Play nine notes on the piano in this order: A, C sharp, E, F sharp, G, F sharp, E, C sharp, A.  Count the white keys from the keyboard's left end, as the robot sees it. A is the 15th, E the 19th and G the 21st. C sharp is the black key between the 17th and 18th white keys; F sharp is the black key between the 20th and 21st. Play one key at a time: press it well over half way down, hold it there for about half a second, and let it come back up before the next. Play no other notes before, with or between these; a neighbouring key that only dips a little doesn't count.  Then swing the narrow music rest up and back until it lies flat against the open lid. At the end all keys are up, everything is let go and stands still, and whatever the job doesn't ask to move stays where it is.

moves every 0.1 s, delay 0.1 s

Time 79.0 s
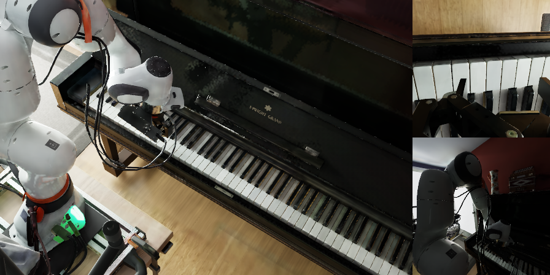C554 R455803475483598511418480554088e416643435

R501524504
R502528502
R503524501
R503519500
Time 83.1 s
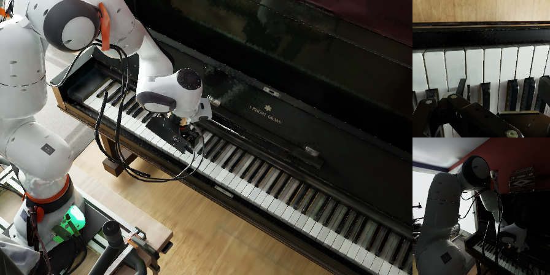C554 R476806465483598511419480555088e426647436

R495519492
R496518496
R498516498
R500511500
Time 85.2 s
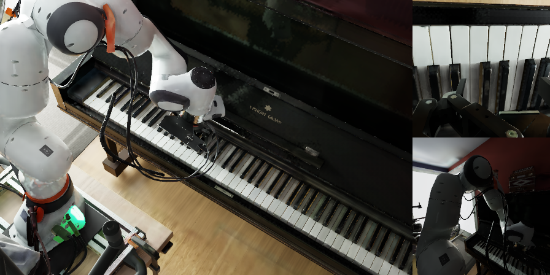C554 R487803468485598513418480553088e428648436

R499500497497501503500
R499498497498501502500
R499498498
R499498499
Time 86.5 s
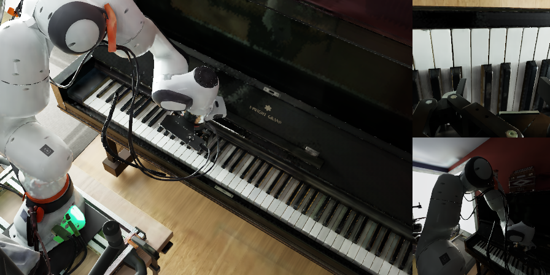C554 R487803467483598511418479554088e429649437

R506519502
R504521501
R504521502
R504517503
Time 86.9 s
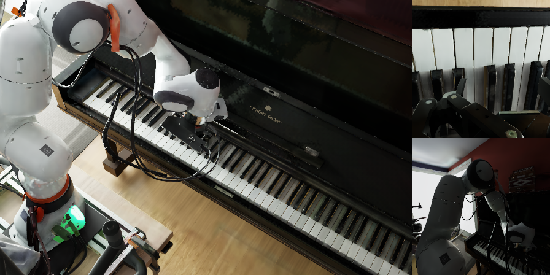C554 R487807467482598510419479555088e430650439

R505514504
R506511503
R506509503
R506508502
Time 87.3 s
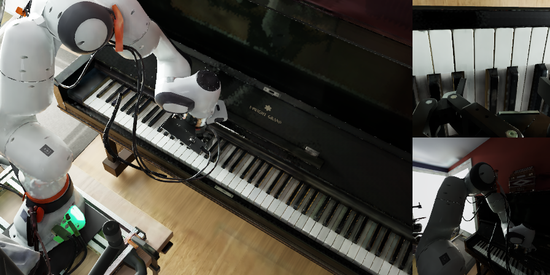C554 R487809467481598510419479555088e431652440

R505508502
R505497502
R504487501
R502481497
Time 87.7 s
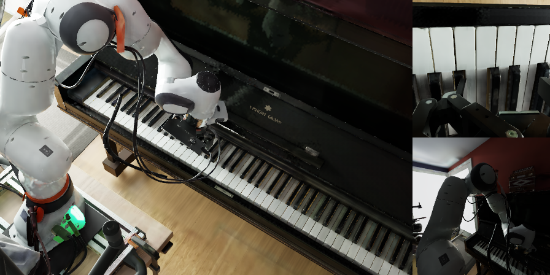C554 R488809468482598511419479554088e431652440

R498477492
R493477482
R486479473
R482485468
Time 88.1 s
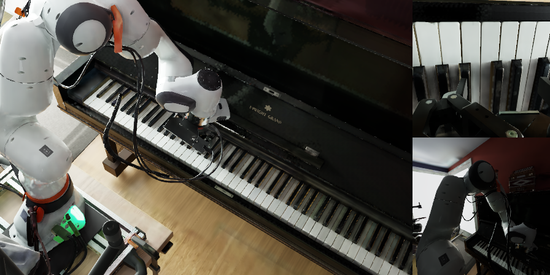C554 R489806466484598511418480554088e431650438

R481490467
R484501473
R488510480
R491515488
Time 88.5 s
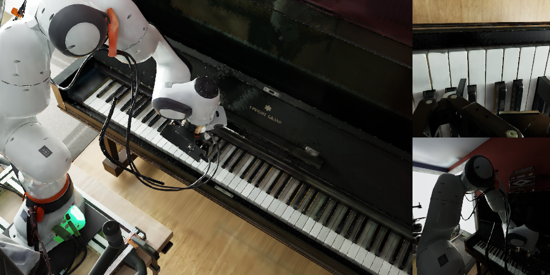C554 R486806458482598511419479555088e430649435

R494519494
R496518497
R497516498
R499511499
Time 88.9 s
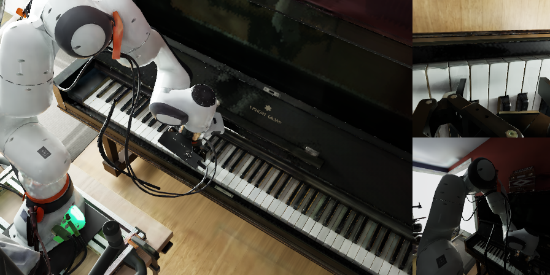C554 R484811457482598511419479554088e432650436

R501508500
R502506500
R502504500
R502505500
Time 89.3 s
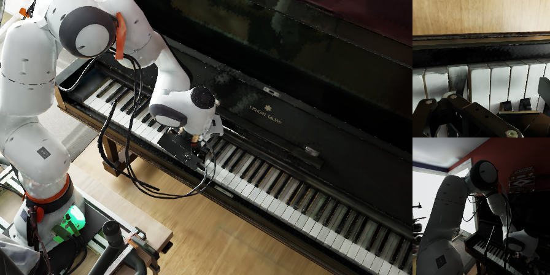C554 R484812457482598512419479554088e433651437

R501505500
R501495500
R501485500
R502475502
R502465505
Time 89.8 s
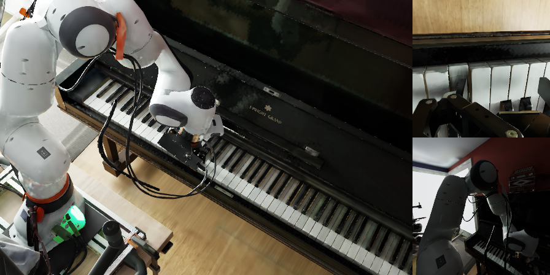C554 R485811457483598511418480554088e432651437

R501466513
R499471520
R499482525
R501491527
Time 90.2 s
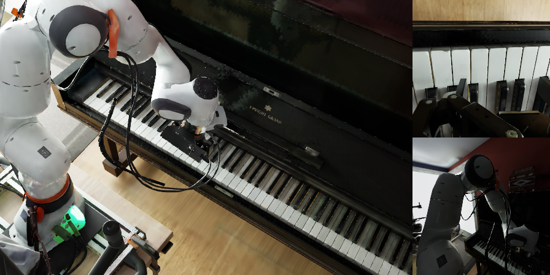C554 R488804462484598513418480553088e430648435

R501499523
R501505518
R500513510498501502500
R498519505498501502500
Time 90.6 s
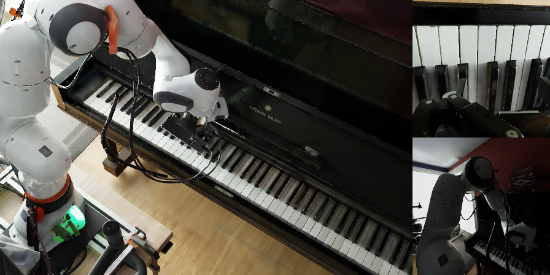C554 R489804467484598513418480553088e430649436

R498519503498501502500
R499516503
R501512503
R501508503
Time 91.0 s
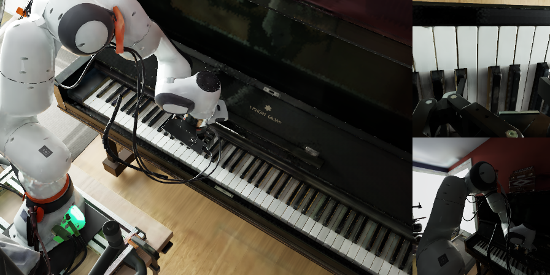C554 R488809467482598511418479553088e432652439

R501506502
R501505502
R501504501
R501504501
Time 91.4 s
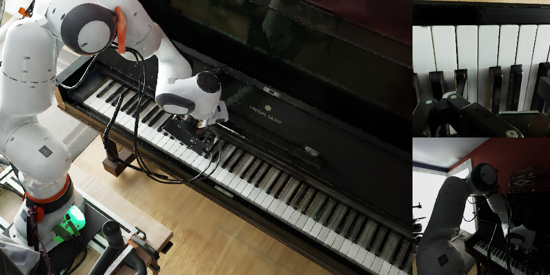C554 R488809468482598511418479554088e432652440

R501494501
R501484501
R496480499
R490476495
R478477490
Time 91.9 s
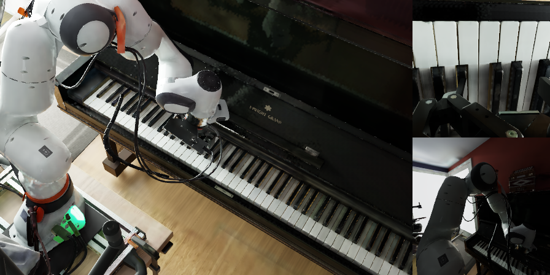C554 R489807468484598512418480553088e431651438

R466479485
R459485483
R457490484
R467492488
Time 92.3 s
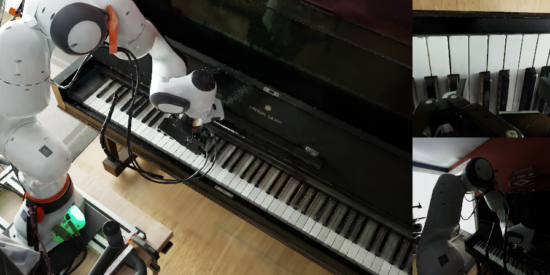C554 R482805465482598511418479553088e428648436

R477492493
R486492497
R490491499
R492492500
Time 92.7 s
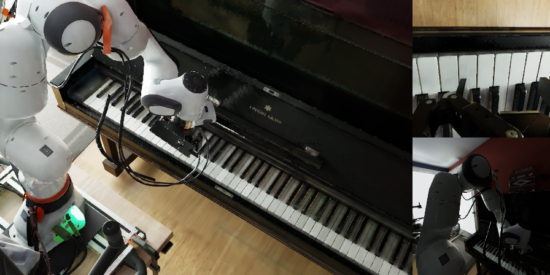C554 R478805463482598510418479553088e426646434

R492492500
R492493500
R494494500
R497496500
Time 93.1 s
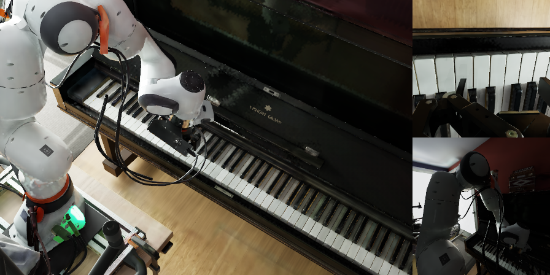C554 R476803463483598511418479554088e425645433

hold
R502501499
R502502498
R502502498
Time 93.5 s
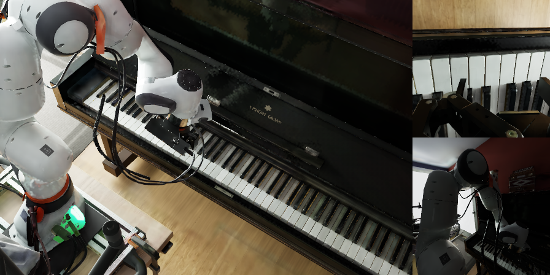C554 R476802463483598512418479554088e424644432

R502502499
R502503499
R501503500
R501503500
R501503500
R501503500
R501502500
R502502500
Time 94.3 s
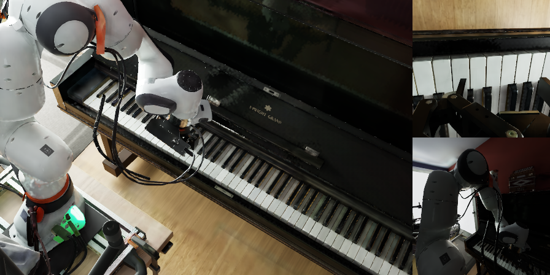C554 R476803463483598511419479554088e424644432

R502501500
R503500501
R503500501
R502500501
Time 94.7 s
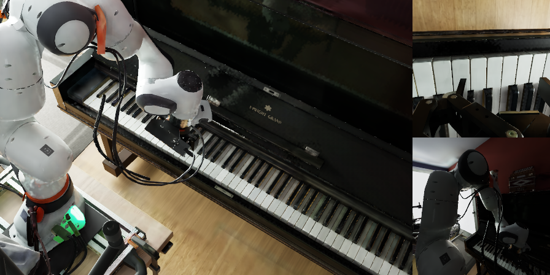C554 R476803463483598511419479554088e424645433

R498509500
R494517500
R494523500
R495526501
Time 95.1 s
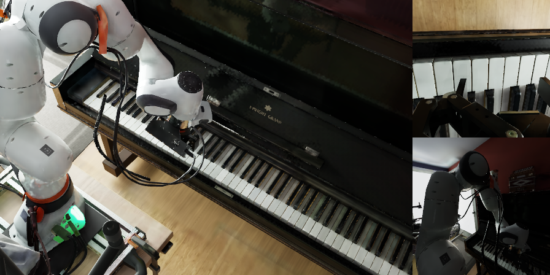C554 R475806463483598511418480554088e425646434

R498523502
R500518502
R502512502
R502508503
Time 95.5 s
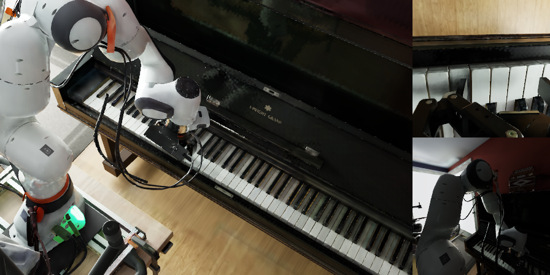C554 R474812462483598509418480554088e428649438

R502505503
R501504503
R501504502
R500504502
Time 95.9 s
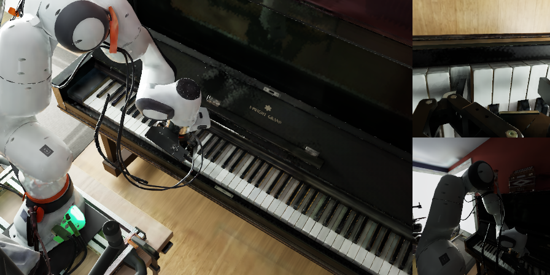C554 R475812463483598510418480554088e429650439

R500494502
R500484502
R499474506
R498464509
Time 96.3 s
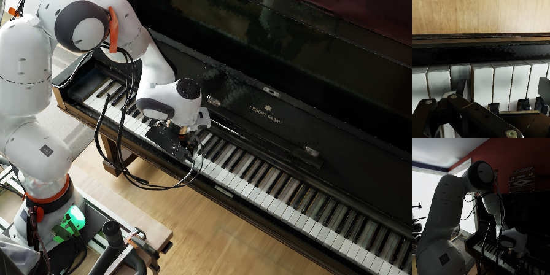C554 R476811463483598509417481553088e428649438

R494465519502502501500
R489470526502502502500
R486482532502502502500
R487491534501502503500
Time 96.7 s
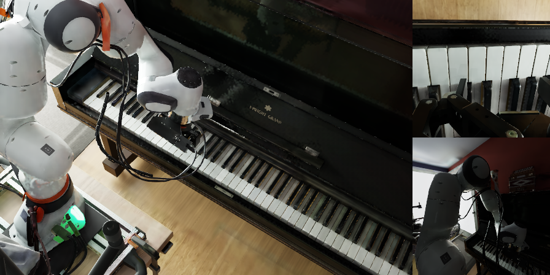C554 R477804469485598510417481553088e425647436

R489499529501501503500
R492504524501501503500
R494512515
R495518508500502502500
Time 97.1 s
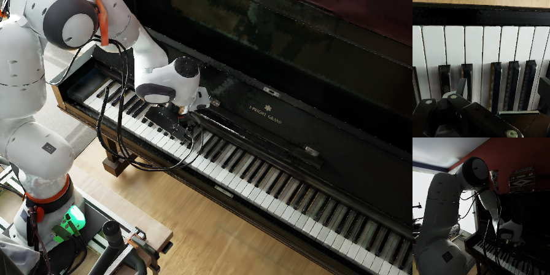C554 R475804476484598511417481552088e424647438

R496518505500503502500
R498516504
R500512504
R500509504
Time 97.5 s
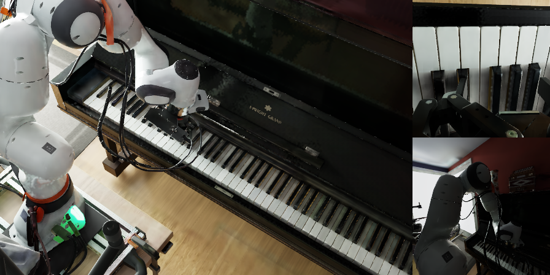C554 R474809477483598509418481554088e425650441

R500506504
R500505503
R500503503
R500503502
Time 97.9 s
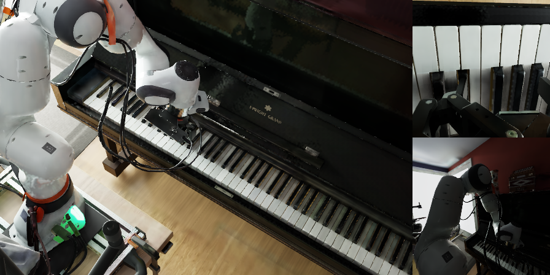C554 R474810477483598510418481555088e426650442

R500493502
R499483502
R493479501
R486475499
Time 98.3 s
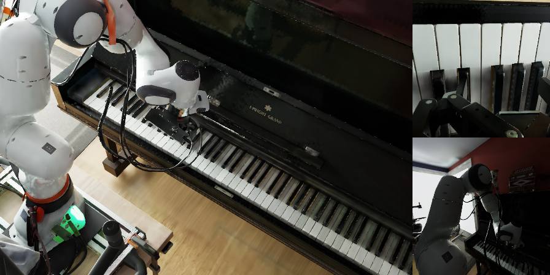C554 R475808478484598510418481554088e425649441

R471475495
R456477491
R446484491
R443489493
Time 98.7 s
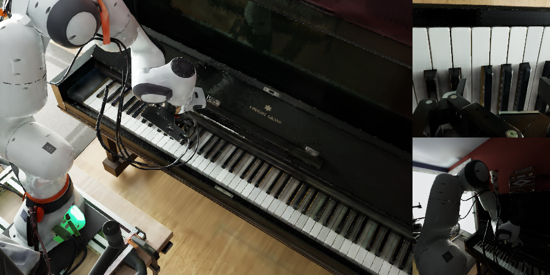C554 R466806477483598510418480553088e422647439

R452499496
R462508497
R476513497
R487517496
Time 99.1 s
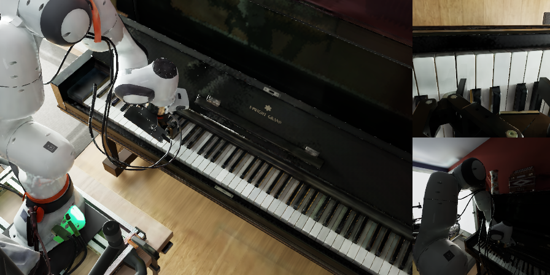C554 R456808477483598511419479554088e420646439

R494516496
R498514496
R500510498
R501507500
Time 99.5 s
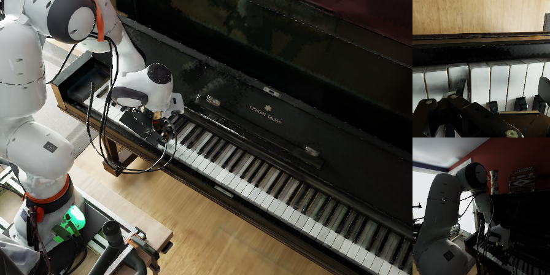C554 R455812476483598510418480554088e420648441

R502504500
R502504501
R501504500
R501504500
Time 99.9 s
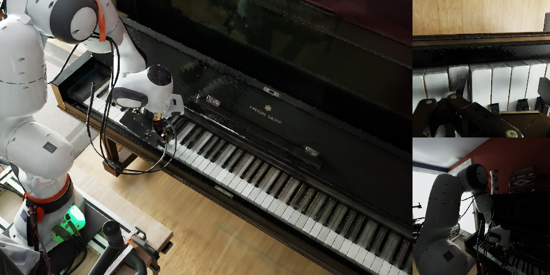C554 R455812476483598511419480555088e421648442

R501494500
R501484500
R501474500
R500464500
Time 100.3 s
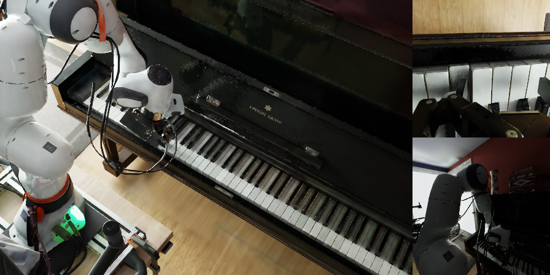C554 R457811476484598510418481554088e420647440

R496467500
R491473498
R487482496
R487488494
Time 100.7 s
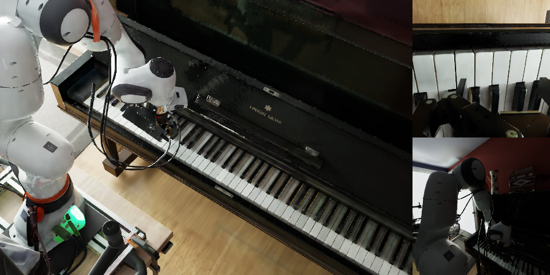C554 R458806478485598511418481553088e418645437

R488491494
R489491495
R491491496
R494492498
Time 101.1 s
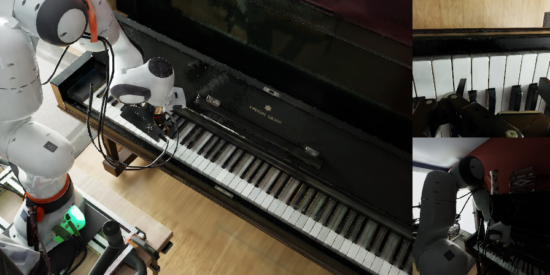C554 R456805476483598511418480554088e417644435

R497494499
R499497500
hold
R501502500
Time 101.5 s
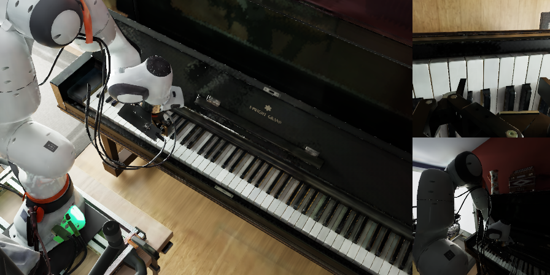C554 R455802476483598512419479554088e416642433

R501503500
R502503500
R502503501
R502503501
R502503501
R502503501
R502503501
R502503501
R502503501
R502502502
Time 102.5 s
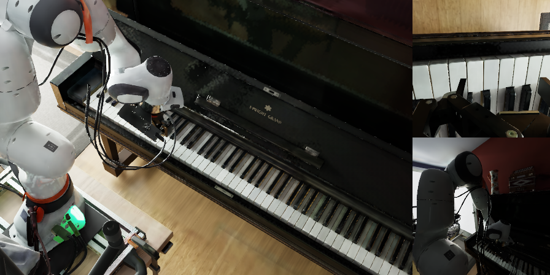C554 R455803476483598511419479555088e416642433

R502501502
R501500501
hold
R504494502503500498500
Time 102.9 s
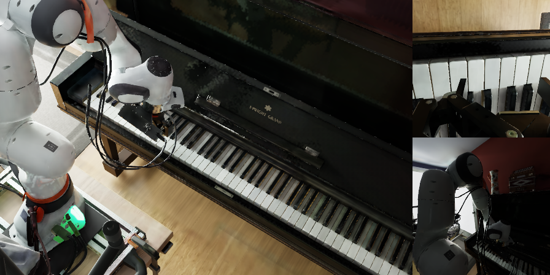C554 R455803476483598511419479555088e416643434

R507489504505501497500
R517483506509502494500
R525477507513503492500
R535472508517503489500
R543470508520504487500
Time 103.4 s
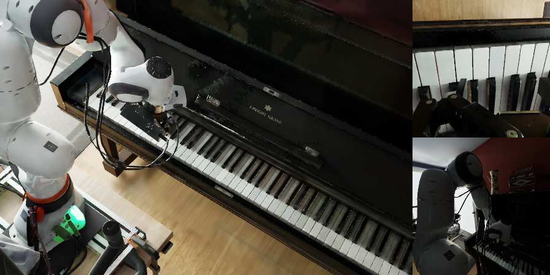C554 R463800479491597523419479555088e417642432

R549470510522504486500
R552472511522504485500
R551476513520504485500
R547479516519503486500
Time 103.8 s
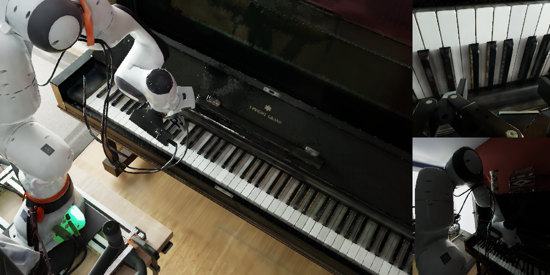C554 R476794482504591540419479555088e418641430

R537485518514502490500
R530491518509501493500
R522496514505500496500
R515500511503500498500
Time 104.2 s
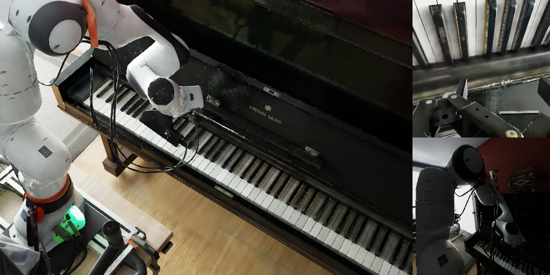C554 R485789487512586550419479554088e420642429

R509502506
R506502502
R504501500
R503500499
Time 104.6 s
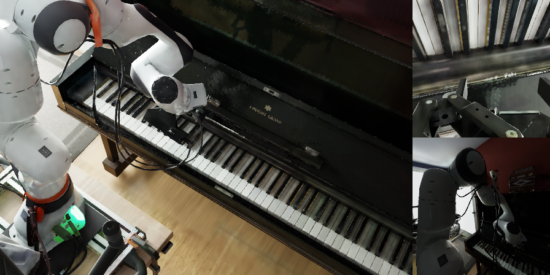C554 R486790489512585551419479554088e421643430

R503499499
R503499499
R503499499
R502499499
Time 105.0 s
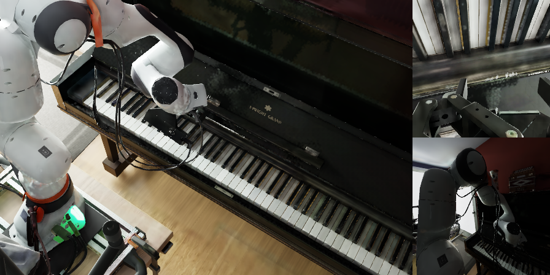C554 R487790488512585551419479554088e421643431

hold
hold
R498500501
R498500501
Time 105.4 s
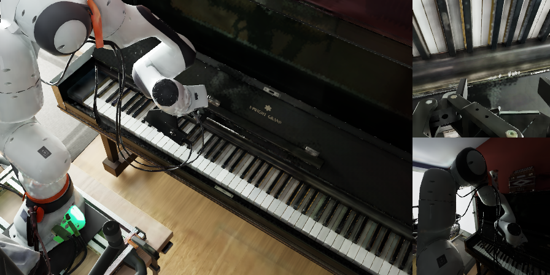C554 R487790488512585552419479554088e422643430

hold
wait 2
R503497504
R506495508
R507491510
